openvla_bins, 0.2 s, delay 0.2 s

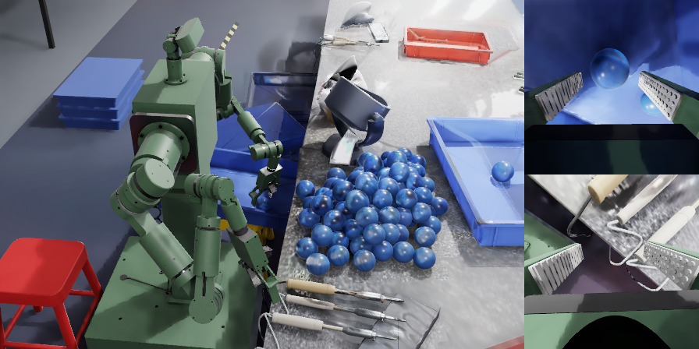R 13 313 1497, 30 82 49, 52 29 -80, 85. L -2 113 2460, -18 63 75, -78 37 -50, 84. Camera 1141, 0 -83 -56

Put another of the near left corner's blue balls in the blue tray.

128 128 128 128 128 128 255 131 102 100 127 126 131 255
